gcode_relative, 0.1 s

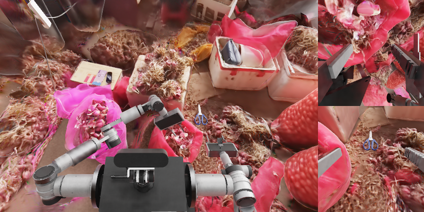R 320 -418 330, 79 -4 -61, -1 -100 5, 92. L 339 -189 360, -29 -52 -80, 20 -85 48, 56. Camera -94 -40 1437, 50 -2 -86, -1 -100 2

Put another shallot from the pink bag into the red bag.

T2 G91 G1 X-7.0 Y9.1 Z30.8 A-1.3 B-4.1 C-6.7 S56.1
